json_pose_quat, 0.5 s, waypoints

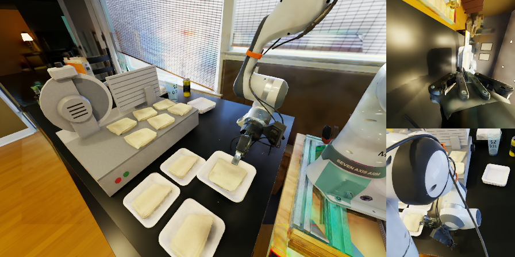R 285 148 77, 1 90 -44, 0 44 90, 8. Camera 198 494 473, 50 -63 -59, -80 -60 -4
{"arm": {"position": [0.285, 0.148, 0.077], "rotation": [0.003, 0.005, 0.848, 0.530], "gripper": 0.008}}

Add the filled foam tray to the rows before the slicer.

{"arm": {"position": [0.290, 0.156, 0.041], "rotation": [-0.002, -0.002, 0.865, 0.501]}}
